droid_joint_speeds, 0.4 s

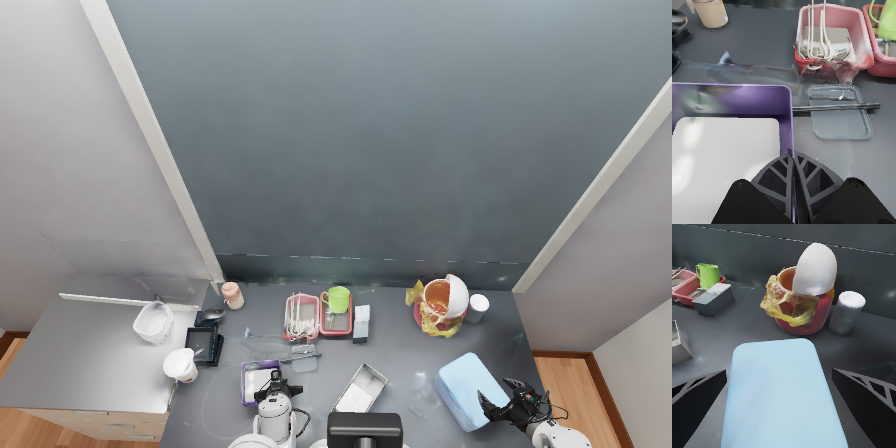R joints 5 49 -30 -121 50 8 34, 265 -411 229, 76 31 -57, 39 -92 1, 89. L joints 128 -96 -92 -131 -3 53 8, 309 236 90, 63 11 -77, 17 -98 0, 2. Camera -61 47 1329, 65 2 -76, 3 -100 1

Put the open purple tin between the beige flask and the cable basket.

[0.00, 0.00, 0.00, 0.00, 0.00, 0.00, 0.00, 0.01, -0.22, 0.07, -0.07, 0.11, -0.04, 0.10, -0.06, 1.00]
